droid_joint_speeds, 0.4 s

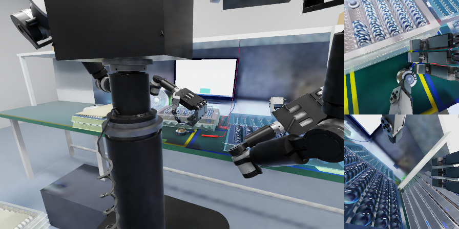R joints 96 -73 -123 -50 86 -127 -10, 344 -467 205, 94 -1 -35, 1 100 0, 114, tips -112 -40 144, -161 -174 131, -137 -196 130, -109 -214 123. L joints -116 -85 -83 57 -65 -78 -76, 385 -2 68, 23 36 -90, 43 -87 -24, 21, tips -111 68 129, -106 108 123, -69 110 122, -48 131 116. Camera -409 -269 353, 88 38 -28, 39 -92 -1

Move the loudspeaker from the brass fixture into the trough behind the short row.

[0.00, 0.00, 0.00, 0.00, 0.00, 0.00, 0.00, 0.00, 0.000, 0.000, 0.000, 0.000, 0.000, 0.000, 0.000, 0.000, 0.000, 0.000, 0.000, 0.000, 0.04, 0.02, -0.01, 0.12, 0.00, 0.02, -0.06, 0.83, 0.000, 0.000, 0.000, 0.000, 0.000, 0.000, 0.000, 0.000, 0.000, 0.000, 0.000, 0.000]
